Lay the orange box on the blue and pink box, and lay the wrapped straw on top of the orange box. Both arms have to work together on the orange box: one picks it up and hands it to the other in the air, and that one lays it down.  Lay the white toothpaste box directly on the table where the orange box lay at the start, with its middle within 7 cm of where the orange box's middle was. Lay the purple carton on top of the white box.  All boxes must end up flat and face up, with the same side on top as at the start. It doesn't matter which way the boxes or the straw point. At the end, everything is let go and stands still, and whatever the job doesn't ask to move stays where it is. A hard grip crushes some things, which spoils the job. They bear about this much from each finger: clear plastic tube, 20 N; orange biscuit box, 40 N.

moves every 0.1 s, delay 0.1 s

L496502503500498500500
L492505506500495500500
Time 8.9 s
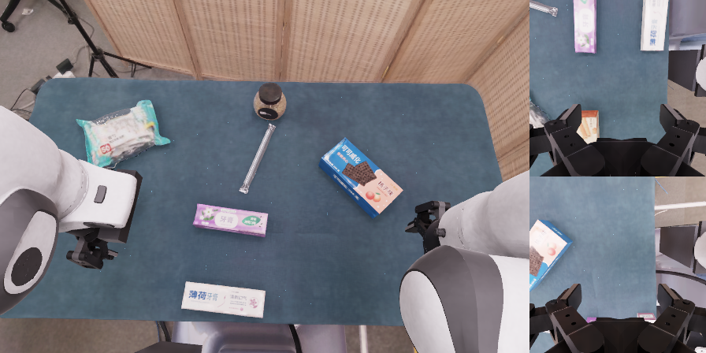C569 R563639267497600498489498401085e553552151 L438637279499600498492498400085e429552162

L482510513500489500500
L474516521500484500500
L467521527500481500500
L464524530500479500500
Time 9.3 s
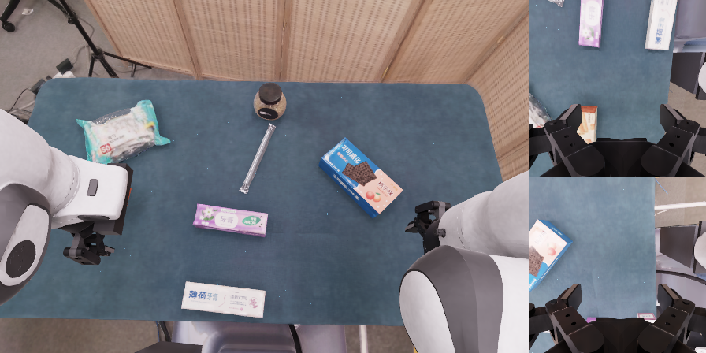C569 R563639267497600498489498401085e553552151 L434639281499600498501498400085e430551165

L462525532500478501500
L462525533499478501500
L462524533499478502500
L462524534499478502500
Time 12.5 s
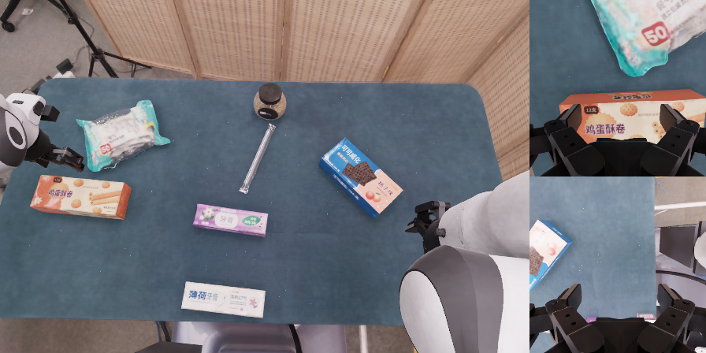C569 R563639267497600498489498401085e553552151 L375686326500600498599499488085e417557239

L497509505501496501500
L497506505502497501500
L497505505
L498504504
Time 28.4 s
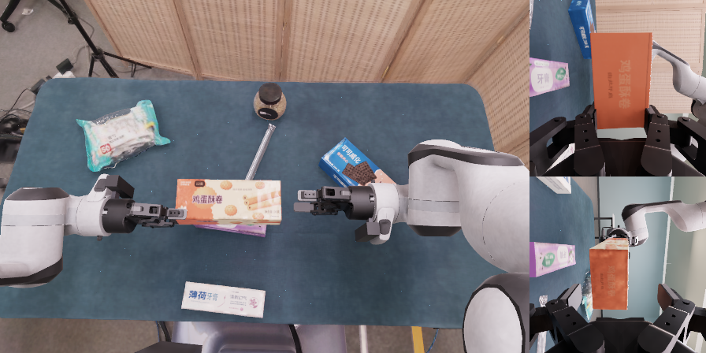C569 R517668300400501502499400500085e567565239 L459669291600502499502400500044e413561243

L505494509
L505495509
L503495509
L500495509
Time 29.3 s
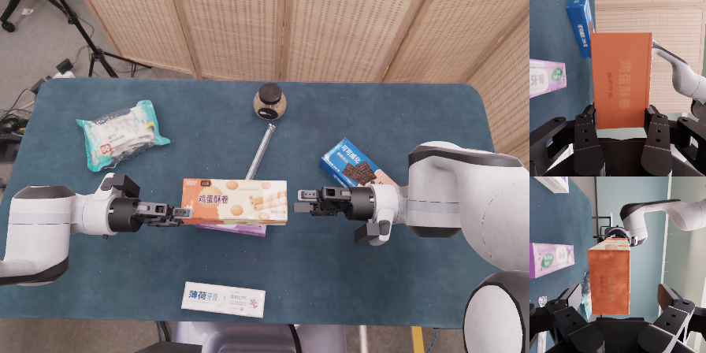C569 R517668300400500503500400500085e567565240 L462669291600501498501400500044e414561243

L497496507
L498496505
L499497502
L499498500
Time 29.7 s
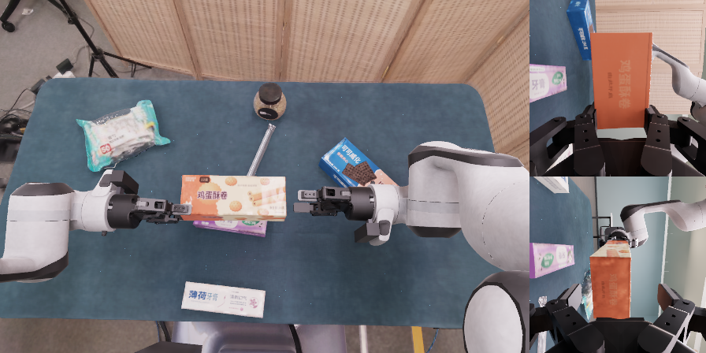C569 R517668300400500503500400500085e567565240 L461668293600502499502400500044e414561243

hold
hold
hold
hold
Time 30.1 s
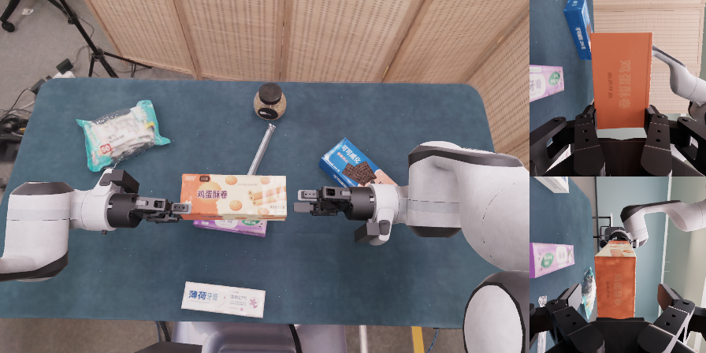C569 R517668300400500503500400500085e567565240 L462667293600501498501400500044e414561243

hold
hold
hold
hold
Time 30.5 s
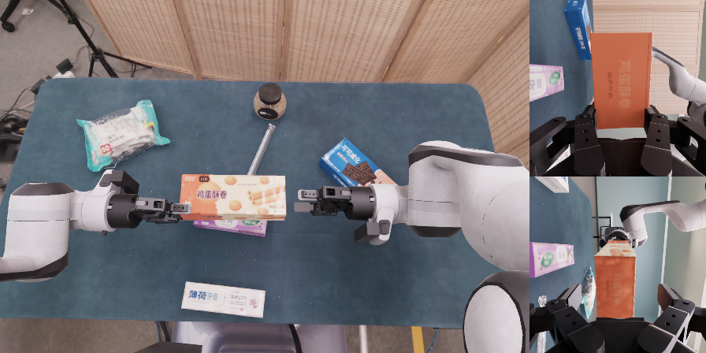C569 R517668300400500503500400500085e567565240 L461668293600500499500400501044e413561244

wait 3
R495501500
R490501501
R483502503
R476504504500499499500
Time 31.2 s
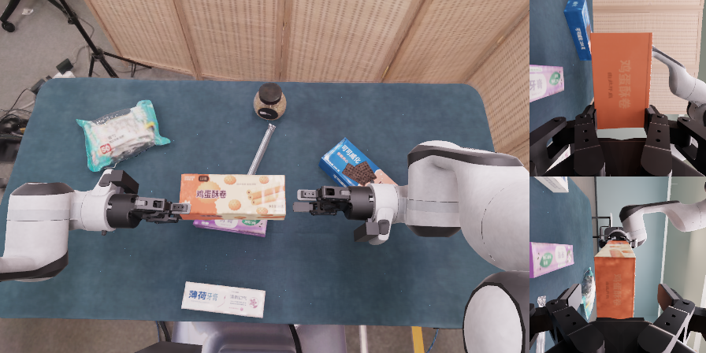C569 R516668300400499503501400500085e567565240 L461668294600500499500400501044e413561244

R473506504
R471508505
R475509505
R479509505
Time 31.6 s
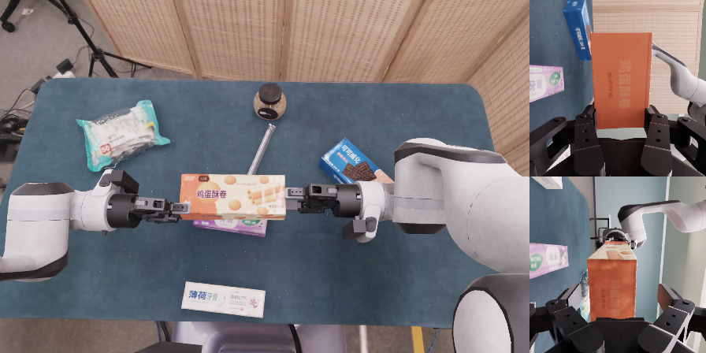C569 R509667301400499501501400500085e565565240 L461668294600500499500400501044e413561244

R487509504500500498460
R493508504500500498460
R496508504500500498461
R498508504500501498470
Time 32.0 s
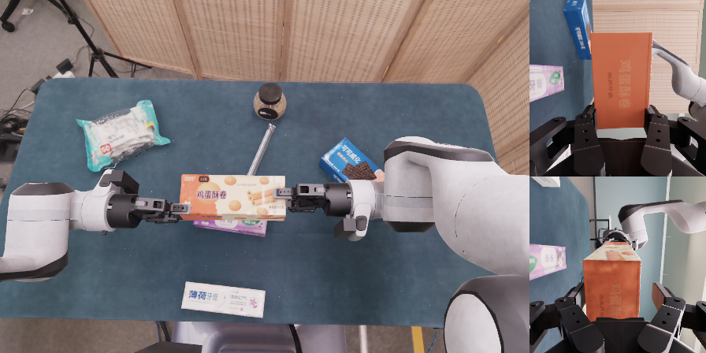C569 R505667302400499501501400500069e563565240 L461668293600500498500400500044e413561244

R498508503499501498479
R497507503499501499488
R497504502
R497503502
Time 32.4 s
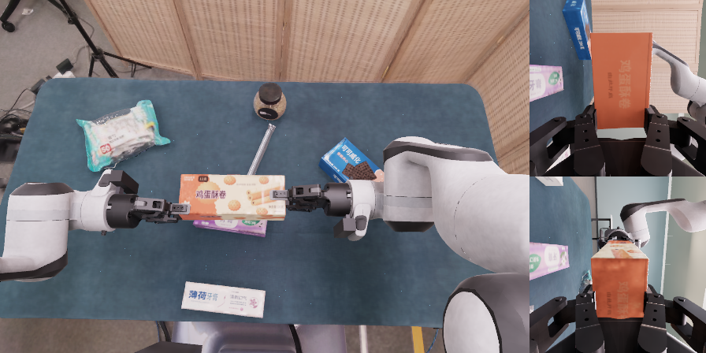C569 R505668302400500501500400500043e563566241 L461668293600499499499400500044e413561244

R497503502 L502501500500501501540
R498503502 L502501500500501501540
R498503501 L502501500500501501539
L501501500500500501530
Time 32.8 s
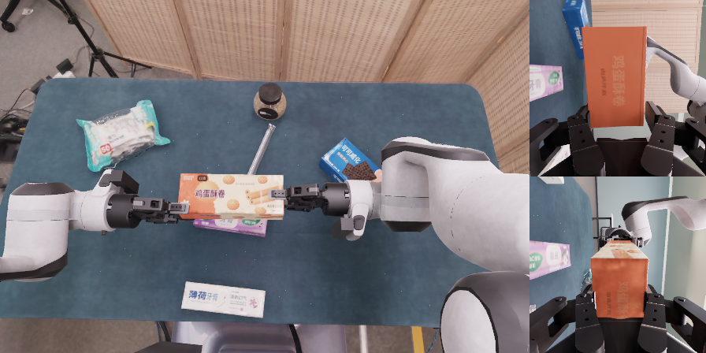C569 R504670303400500502500400501043e563566241 L461667293600499498499400500059e413561244

R507497499 L494502501500500501521
R514495500 L488502501500500501513
R526495499 L476502500
R538496498501501500500 L464501500500500502500
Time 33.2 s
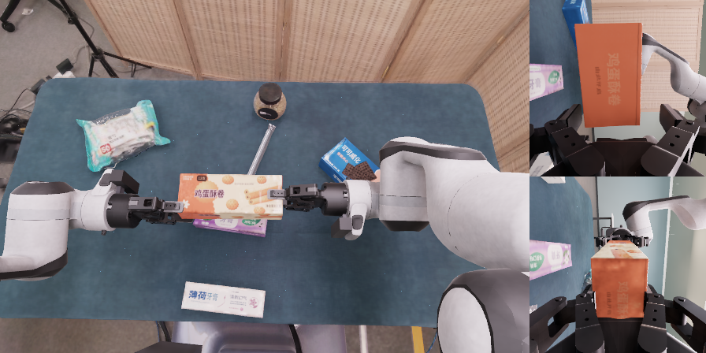C569 R504670303400501502499400501043e563566242 L461668293600500497500400500085e413561244

R549495496500503500500 L465501493504505506500
R555494494500504501500 L472500486507510509500
R556493492500506502500 L489499480510514512500
R554492490501508502500 L503497477511516514500
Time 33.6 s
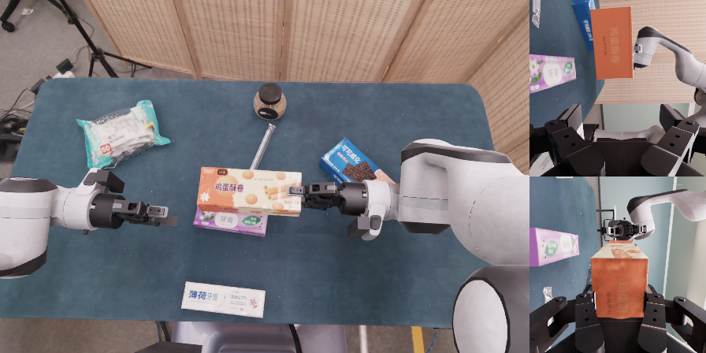C569 R516671305400502508498400501043e567566241 L452669290599507490507400495085e412561242

R552492489501510502500 L513499476513516517500
R550492487501512501500 L519501475513517519500
R549491486502513501500 L522502472514517519500
R548488486503514501500 L521502470514517519500
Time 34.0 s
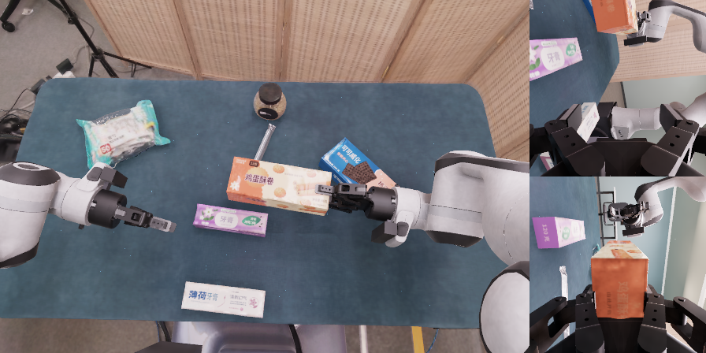C569 R532673306402503520498400504043e572566240 L454668284594523474518403482085e417556236

R548486488504515501500 L519502469514516519500
R547484490504516501500 L518502469515516519500
R547484490504517501500 L517502469515515519500
R546484490504517501500 L517502469515516519500
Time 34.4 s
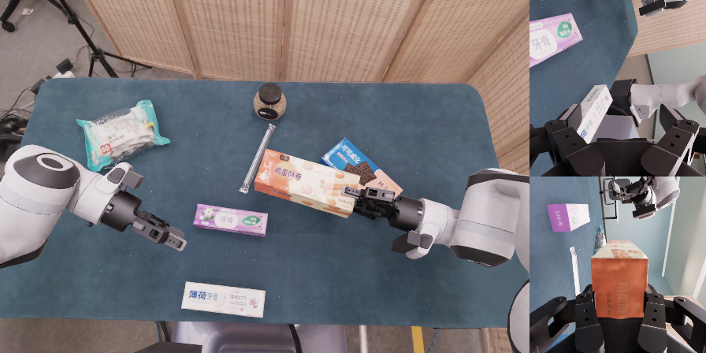C569 R547673306406504534497400505043e577565237 L460669276582542461529411465085e425550226

R546484490504517500500 L517503469515516519500
R546485490504517500500 L516503470515515519500
R546486491504517500500 L515504471514515519500
R546488491504518499500 L514505472514514519500
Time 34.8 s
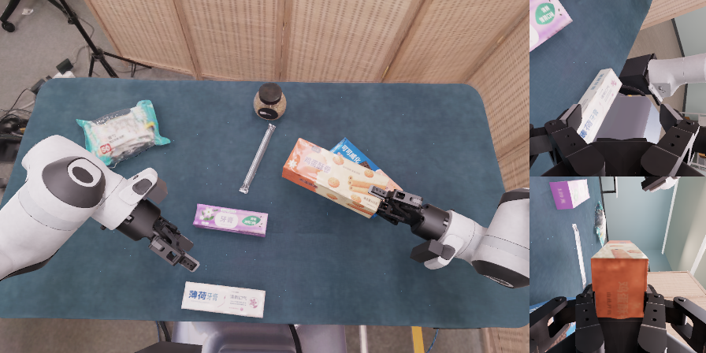C569 R562673306413504550498400506043e581564233 L466669268565560454534423446085e431546213

R545492491504517499500 L512507474514514520500
R545495491504517498500 L511508475515514520500
R541501491504516498500 L510510477515514520500
R538507492504515498500 L508511478515514519500
